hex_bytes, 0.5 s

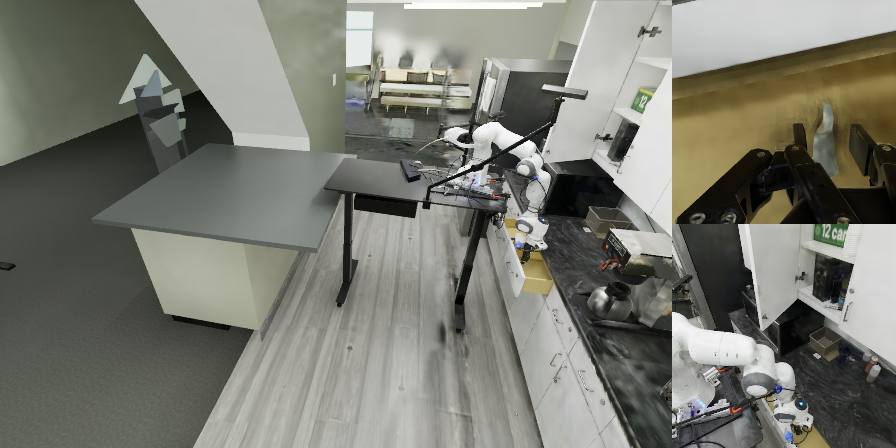R 1281 1482 1824, -5 100 7, 41 -4 91, 38. Camera 1355, 0 54 84, 100 0 0

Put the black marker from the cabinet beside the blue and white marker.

82087B3AD7D17F0850937
